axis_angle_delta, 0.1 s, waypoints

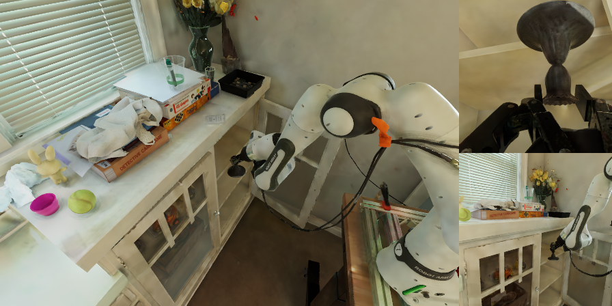R 626 -358 144, 57 -33 -75, 49 87 -1, 41. Camera 427 396 932, 21 -69 -69, -96 -29 0

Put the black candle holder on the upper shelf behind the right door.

position: 3.8 -1.6 -3.1; rotation: -0.42 -0.86 -0.29 3.9; gripper: 0.1
